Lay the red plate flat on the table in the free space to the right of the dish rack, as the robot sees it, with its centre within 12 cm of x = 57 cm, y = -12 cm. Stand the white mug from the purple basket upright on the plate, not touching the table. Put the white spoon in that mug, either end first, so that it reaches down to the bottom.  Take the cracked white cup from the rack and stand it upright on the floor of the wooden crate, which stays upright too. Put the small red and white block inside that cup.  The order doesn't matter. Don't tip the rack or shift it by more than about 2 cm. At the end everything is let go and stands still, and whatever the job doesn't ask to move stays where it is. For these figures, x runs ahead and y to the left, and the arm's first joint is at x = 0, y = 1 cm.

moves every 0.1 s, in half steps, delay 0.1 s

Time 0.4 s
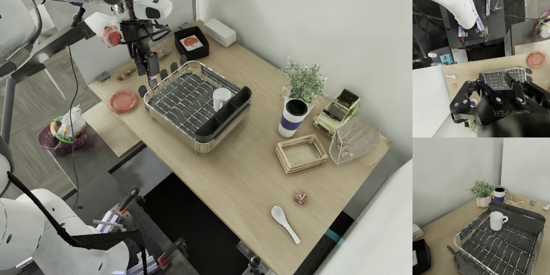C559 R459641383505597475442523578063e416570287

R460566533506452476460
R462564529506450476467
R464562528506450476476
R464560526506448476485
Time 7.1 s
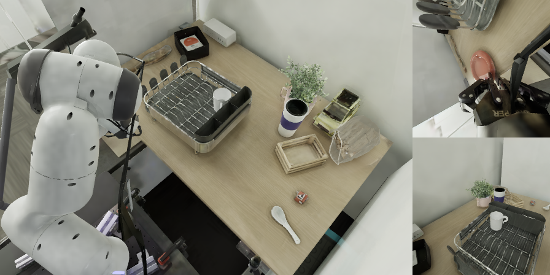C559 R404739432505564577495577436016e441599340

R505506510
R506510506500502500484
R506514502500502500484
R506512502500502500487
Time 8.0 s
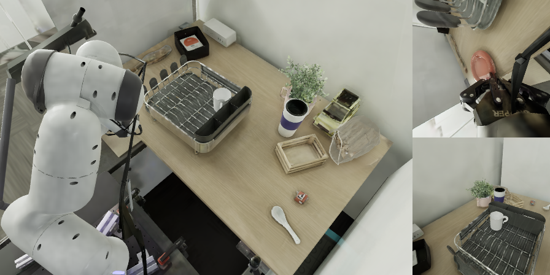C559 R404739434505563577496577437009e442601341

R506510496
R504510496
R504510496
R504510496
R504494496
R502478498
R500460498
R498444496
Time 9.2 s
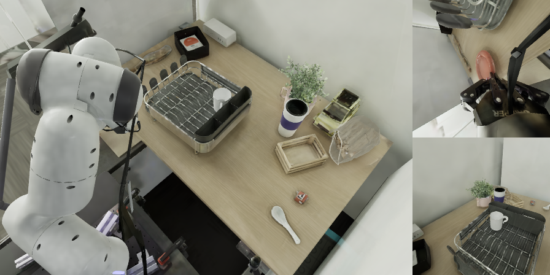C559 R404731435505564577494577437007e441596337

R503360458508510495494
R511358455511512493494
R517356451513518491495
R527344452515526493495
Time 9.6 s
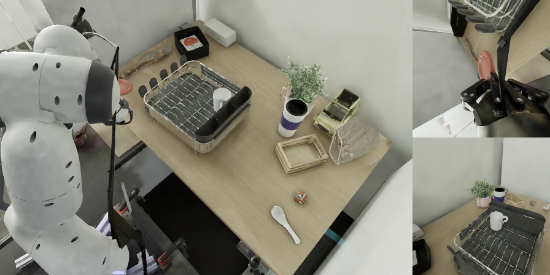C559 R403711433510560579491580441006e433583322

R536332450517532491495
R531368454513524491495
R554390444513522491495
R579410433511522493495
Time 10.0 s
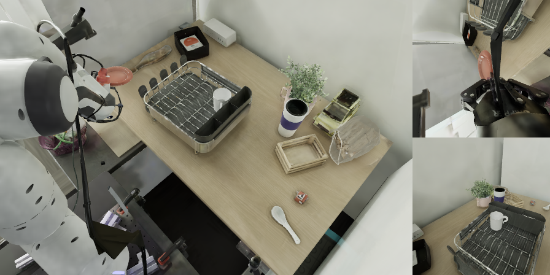C559 R406694431520555581486583446006e424576310

R597432429508526495495
R605444425508526497495
R591456430508524499495
R587462430506526498495
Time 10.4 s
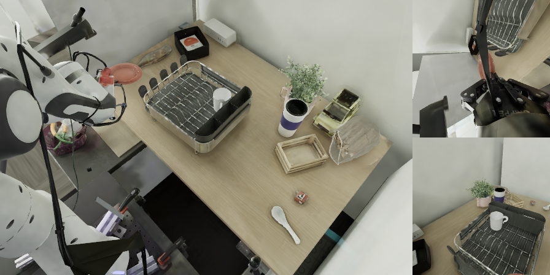C559 R418686425529552580484585450006e417572298

R587466430506528500495
R581470435506526500495
R583472434506528500495
R585472432504528500495
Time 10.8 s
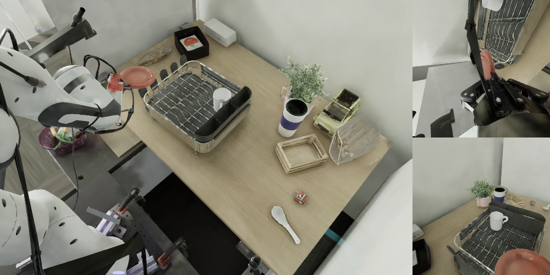C559 R430684419538551577479586453005e413571292

R579474435504526502495
R583474434504526502495
R585476434504526500495
R579478437506524500495
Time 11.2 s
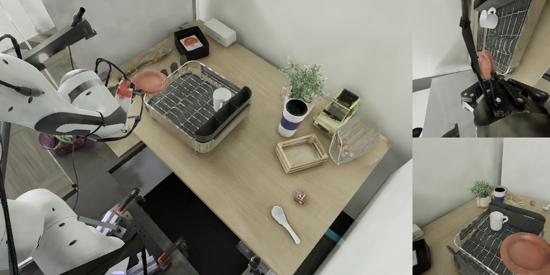C559 R442683413546552572473586456005e410571288

R579480435506524500495
R581482433506524502495
R564482442506520502495
R566482442504518502495
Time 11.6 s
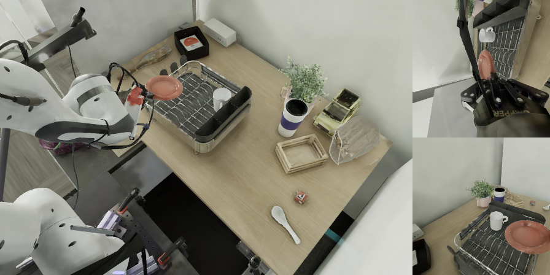C559 R454683406553551567469586459005e409571285

R570480441506518500495
R560482448506516500495
R564482444506516500495
R568484443506518500495
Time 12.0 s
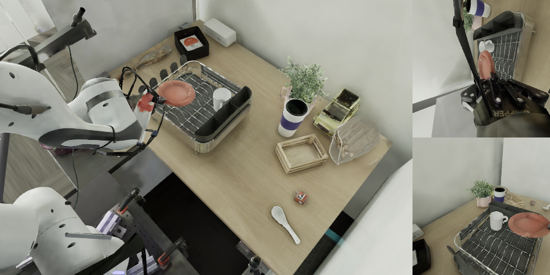C559 R464682400558551563465586462005e409571284

R558482448504516500495
R564484444504518500495
R568484443504518500495
R568486443504518500495
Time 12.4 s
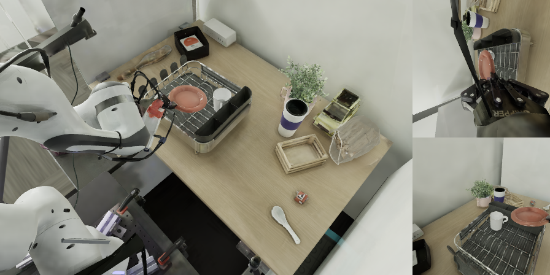C559 R475682395563551558462586465005e409571283

R574488439504520500495
R574490439506522500495
R570492443506522500495
R572496443506522500495
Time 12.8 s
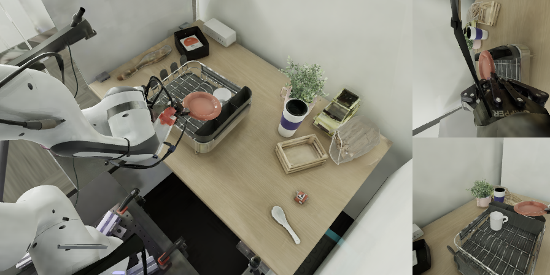C559 R486682388568552552458586470005e410571283

R576498443506524500495
R574502445504524500495
R576508445504524500495
R578512447504522500495
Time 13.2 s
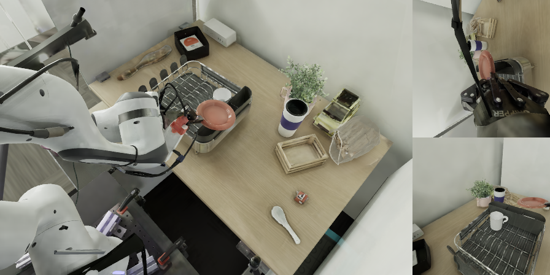C559 R497683380573552544454585475005e412571284

R573512453504520500495
R575518455502520502495
R575524459502520502495
R571526463502518502495
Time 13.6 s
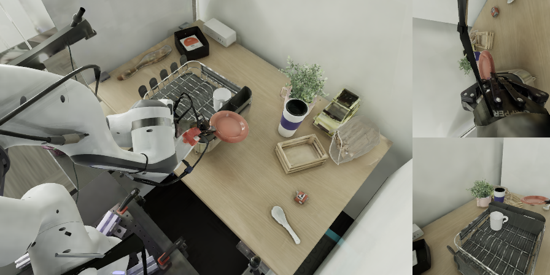C559 R508687372576554536451584479005e417570286

R567540463502520504495
R563550462502522504495
R552550468502520504495
R554554470502522506495
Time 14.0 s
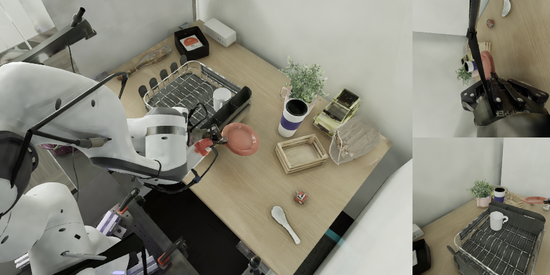C559 R518695364578557526446582482005e426571290

R556554468502524506495
R554548470504524504495
R561548466504524504495
R563550464502524504495
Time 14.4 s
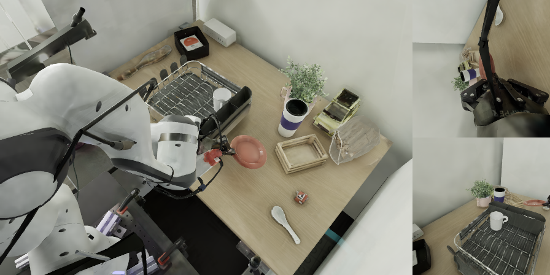C559 R524702359578559519442581486005e435573294

R561542466502522504495
R563546466502522504495
R563550464502524504495
R556546468502522502495
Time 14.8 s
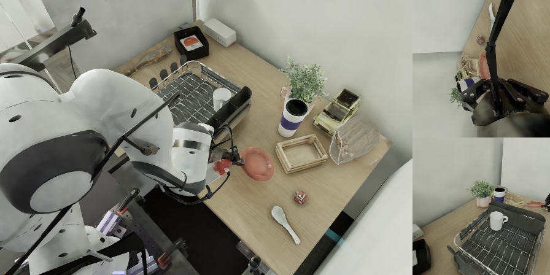C559 R534712353578562510439578490005e446576298

R534558474504520502495
R513570481504516502495
R503562488504512500495
R494556496504508498495
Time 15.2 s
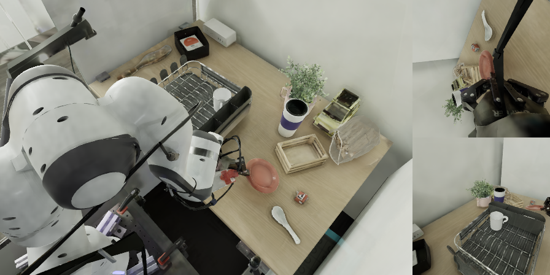C559 R537723348576565504436576494005e455580301

R492546505506506496495
R493526512506504494495
R493520516506502494495
R493518518506500494495
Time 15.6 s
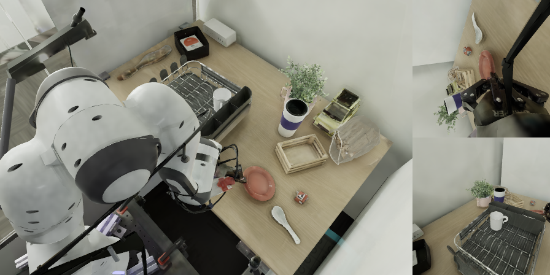C559 R536730346576565502435576495005e460584304

R491520513506500496495
R489526513506500498495
R489528511
R489528511
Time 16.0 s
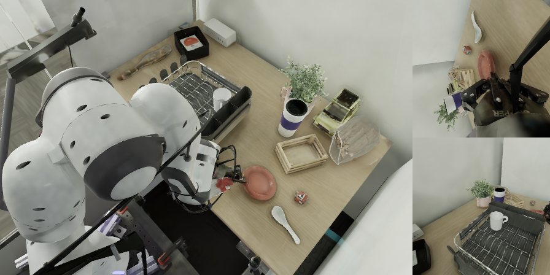C559 R535732347578563502437578495006e461585305

R489530511
R489530509
R489532509
R489528509
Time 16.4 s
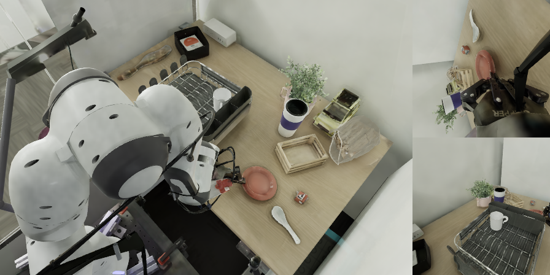C559 R535734347578563503437578495006e463587306

R491524509506502502494
R491518509
R491514509504502500514
R491510509504502500509
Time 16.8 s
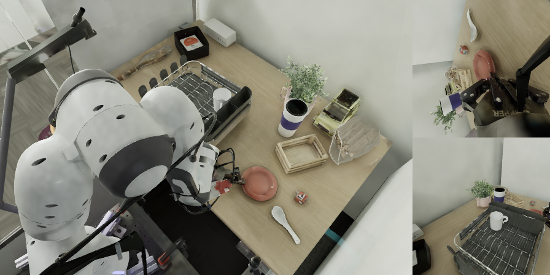C559 R535736347578563503437578495007e465588307

R491510507504502500509
R497500510
R503492508
R501492508
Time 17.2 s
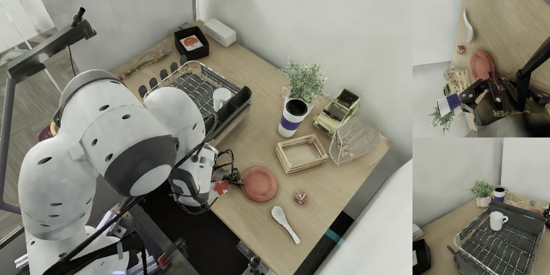C559 R534738347577564503436577496015e465589308

R502492506
R502492504
R502492502
R504492500
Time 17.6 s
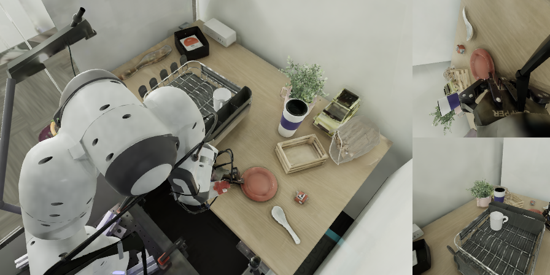C559 R534738348577564503436577497015e465589308

R502492498
R502492498
R500494498
R500494498
R500494498
R500494498
R500494498
R500494498
R500496498
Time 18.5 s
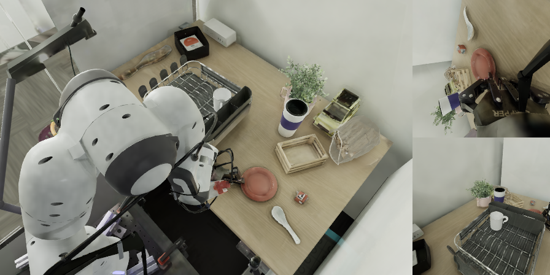C559 R534738348578563503437578497015e465589308

R498496498
R498498496
R496500496
R496500496
R496500496
R496500496
hold
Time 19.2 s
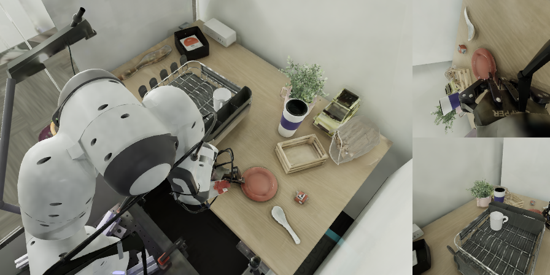C559 R534737348578563503437578497015e465589308

hold
hold
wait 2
R482498499
R462496499
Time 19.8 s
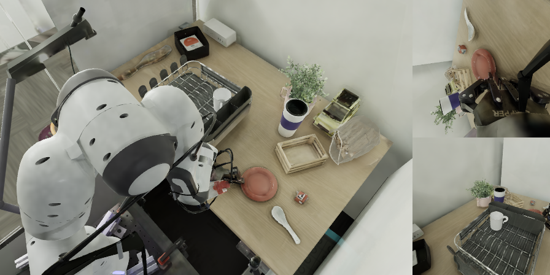C559 R534737348578563503437578497015e464588308

R458466499
R462438501
R459416507502502500500
R451408513
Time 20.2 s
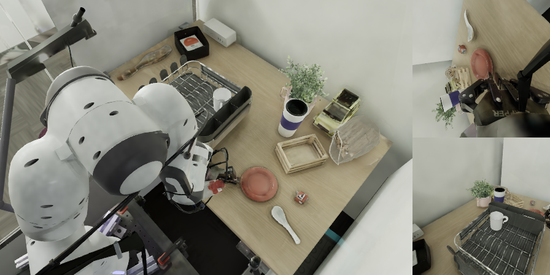C559 R529734348578563504437578497015e460585306

R432428521504496506522
R418452526505490510522
R410478528505490512519
R408496528505492514511
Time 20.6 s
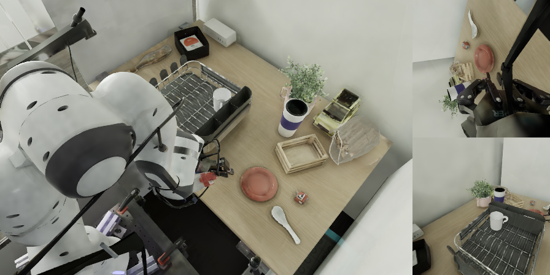C559 R521724351576565508435576497031e450579303

R408504532507492513500
R407508536507492513500
R407508536509494513500
R407506538509494515500
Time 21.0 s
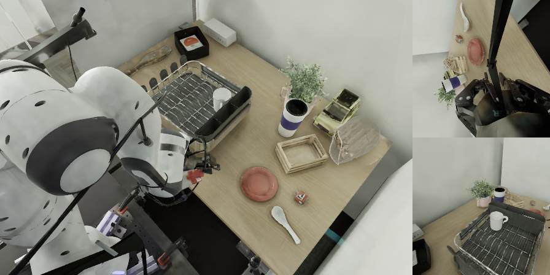C559 R507725355572569513431573494038e444576302

R409504540509494515500
R411502542509494513500
R411502542509494513500
R411502544509494513500
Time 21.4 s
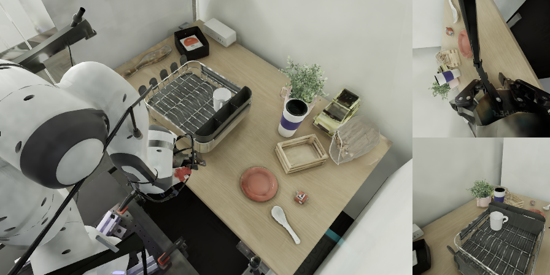C559 R493727361566572520427568493038e440576303

R411502544507494513500
R411502546507494515500
R410502548509494515500
R410500550509492515500
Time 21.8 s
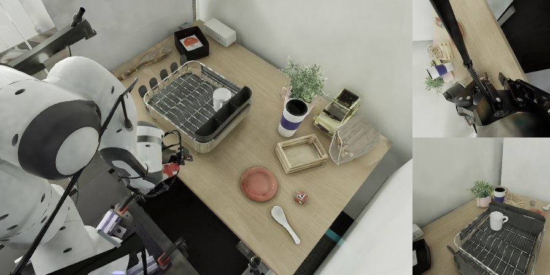C559 R480728367561575525424564492038e437575304

R412500552509492517500
R412500552509492517500
R412500554509492517500
R414500560509492517500
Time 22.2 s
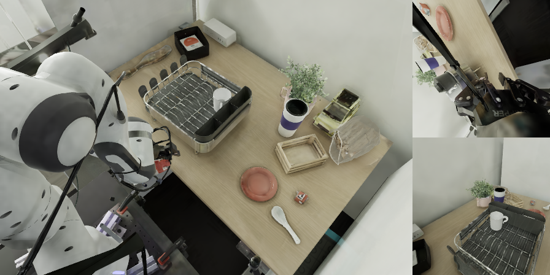C559 R468729372554578531420559489038e435575305

R413498564509492517500
R413500568509492519500
R411502570509492519500
R409506570507492519500
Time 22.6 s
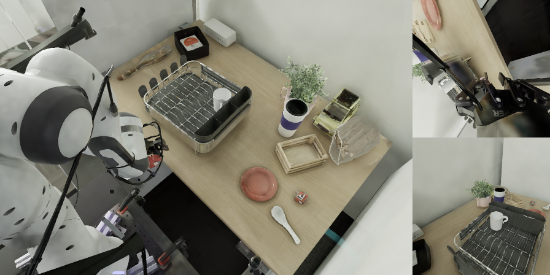C559 R457728379548580537418555487038e433575307

R407510570507494521500
R405514570507494521500
R403518569506492523500
R403518569506492523500
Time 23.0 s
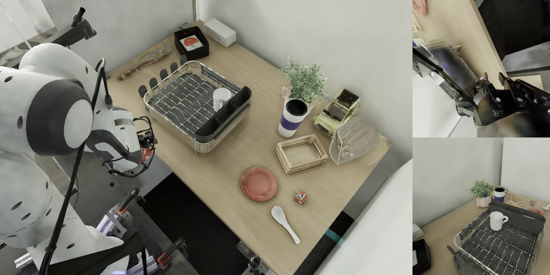C559 R447728385542581541416552485038e432576308

R401520569504492522500
R401520569504492522500
R399520567504492524500
R399522567504492524500
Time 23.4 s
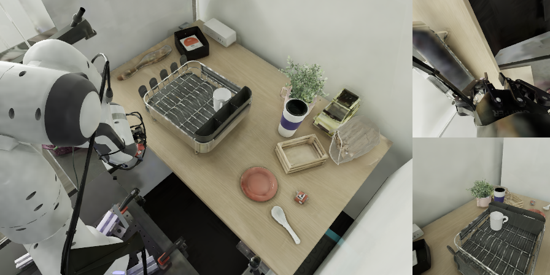C559 R435729391535582545413546482038e434578313

R399522565504492524500
R397522565504490524500
R397524565504490524500
R395524565504490524500
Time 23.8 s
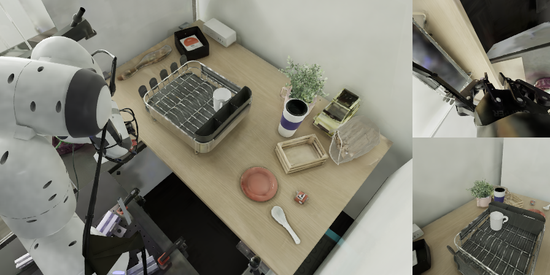C559 R421731398525584549411539478038e436581318

R395524565502490524500
R395524565502490524500
R395524563504490524500
R395526563504490524500
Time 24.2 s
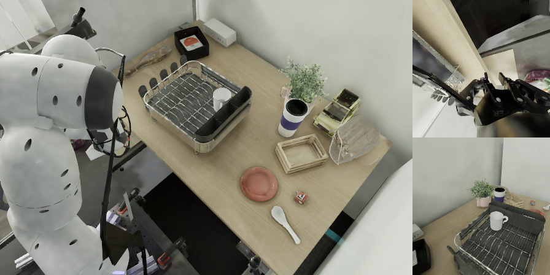C559 R408733404516585551409533474038e438585324

R395526563504490524500
R397526563504492524500
R395526563504492522500
R397526563504492522500
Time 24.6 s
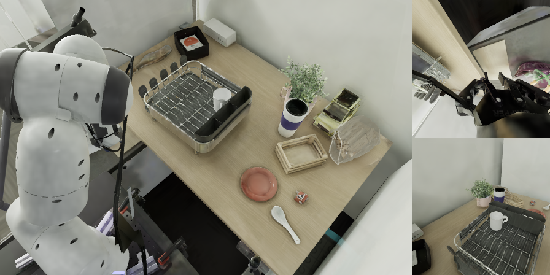C559 R397735409507584553409527470038e440590330

R397528563504492522500
R397528563504492522500
R399530561503494520500
R399532561503494520500
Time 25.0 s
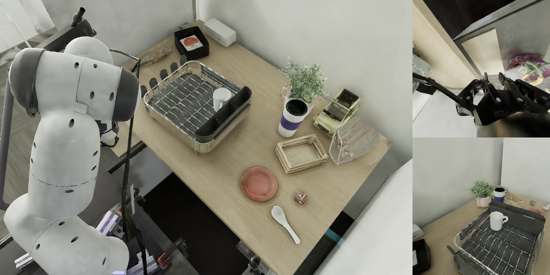C559 R384737415498584555409520465038e442596337

R398532561503494520500
R402532559505494518500
R424528551503496516500
R433528547503498514500
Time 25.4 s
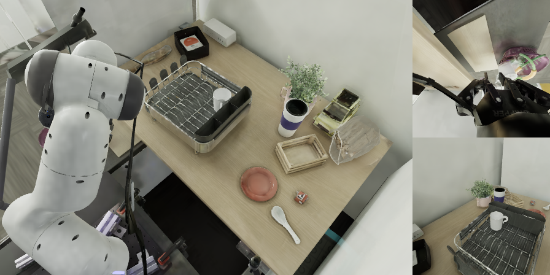C559 R370740421488583555409514461038e442604344

R441524544503500512500
R443522542503500512500
R449520541503500510500
R455518537503500510500
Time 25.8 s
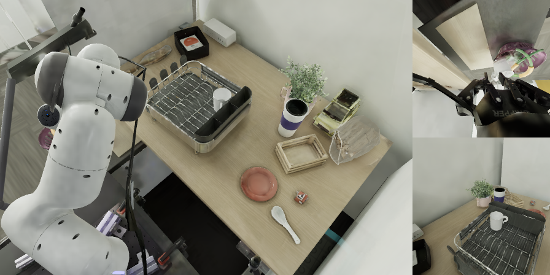C559 R363742424484582556410510459038e442610347

R461516535503502508500
R466516532501502508500
R468514532501502508500
R468514530501502508500
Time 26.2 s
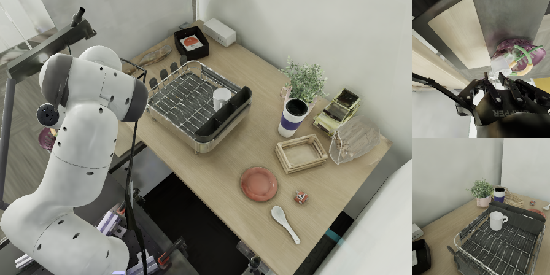C559 R360743425482581556410509458038e441612349

R468514530501500508500
R470514528502500506500
R476512524502502506500
R480512523
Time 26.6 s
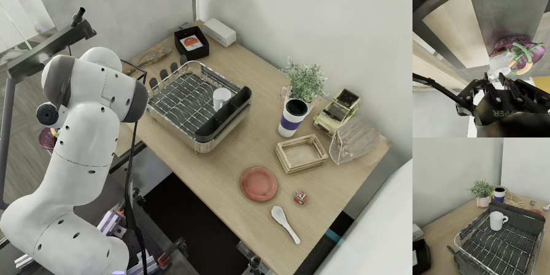C559 R358743426481581556410508458038e441614350

R485510521
R486510521
R487508519
R487508519
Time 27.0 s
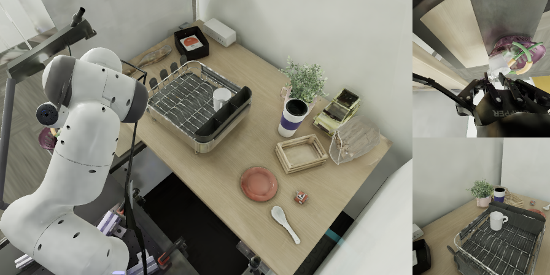C559 R357744427480580556410507458038e441615351

R489508517
R491508511
R495506508
R500502502
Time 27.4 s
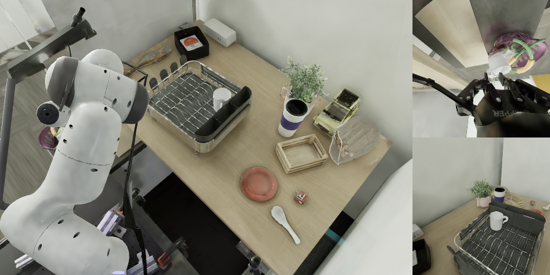C559 R355745429479580556409506458038e441618352

hold
R504496500
R504496498
R502496498
R502496498
R502496498
R504496498
R504498498
R504498498
R504498498
R504498498
R504498498
R504498498
R504498498
R502498496
R502500496
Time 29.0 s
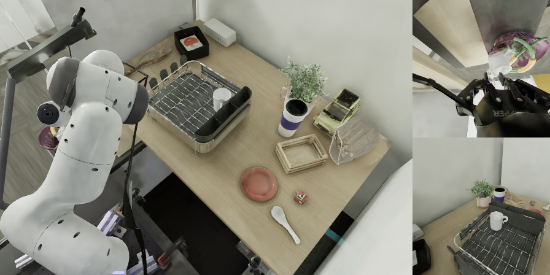C559 R355745430479580557409506459038e441618352

R502500496
R502502496
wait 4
R491512515
R480524531502500498500
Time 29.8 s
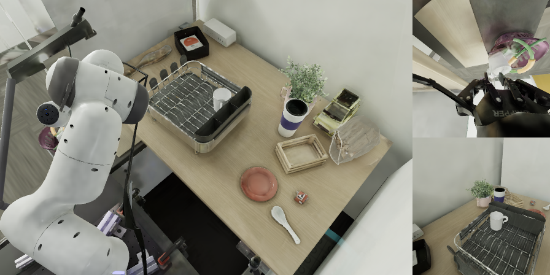C559 R355745429480580557409506459038e440618353

R473534540
R467544544
R467550538
R474554530
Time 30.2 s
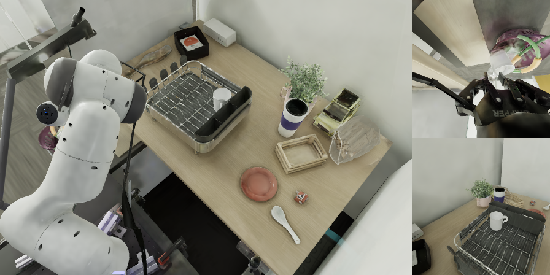C559 R354747433481579558409508460038e438620354

R480552523
R485548521
R487542519
R487538517
